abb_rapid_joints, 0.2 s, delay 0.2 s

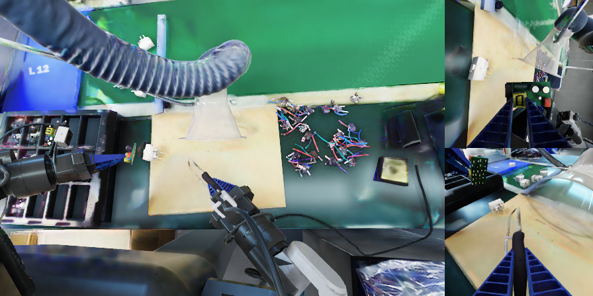R joints 35 -57 33 -134 9 0 -68, 188 -97 86, 63 67 -39, 72 -69 -2, 19. L joints 20 35 11 -128 92 70 68, 249 142 140, 36 -79 -50, 16 -48 87, 21. Camera 158 -213 711, 20 14 -97, 3 -99 -14
T_ROB_R: MoveAbsJ [35.5,-56.8,33.0,-134.3,8.5,-0.1,-68.3], vmax, fine, tool0;
T_ROB_R: g_MoveTo 18.7;
T_ROB_L: MoveAbsJ [19.8,35.2,11.4,-128.3,91.9,69.6,68.1], vmax, fine, tool0;
T_ROB_L: g_MoveTo 20.6;

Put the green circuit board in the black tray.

T_ROB_R: MoveAbsJ [45.5,-34.0,30.6,-130.7,15.3,10.5,-73.5], vmax, fine, tool0;
T_ROB_R: g_MoveTo 0.0;
T_ROB_L: MoveAbsJ [9.6,48.6,10.9,-136.9,74.2,78.0,21.8], vmax, fine, tool0;
T_ROB_L: g_MoveTo 0.0;
